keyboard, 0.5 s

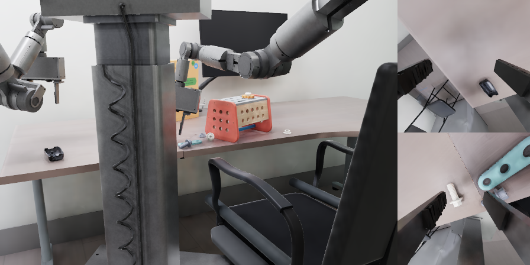R -102 304 1263, -18 98 -4, 98 17 -14, 55. L -607 199 1342, -3 100 -2, 99 2 -13, 96. Camera 369, 0 24 97, 100 1 0

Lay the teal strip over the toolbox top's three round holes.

R> d52 r8 w24 k2 e35 l9
